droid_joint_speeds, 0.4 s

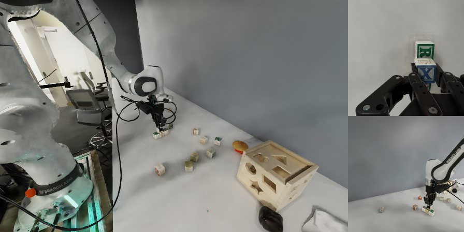R joints -12 1 20 -145 -2 145 9, 451 68 59, -1 0 -100, -2 100 0, 29. Camera 163 -496 450, 52 73 -45, 81 -59 -4

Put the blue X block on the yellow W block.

[0.00, 0.00, 0.01, 0.00, 0.00, 0.00, 0.00, 1.00]
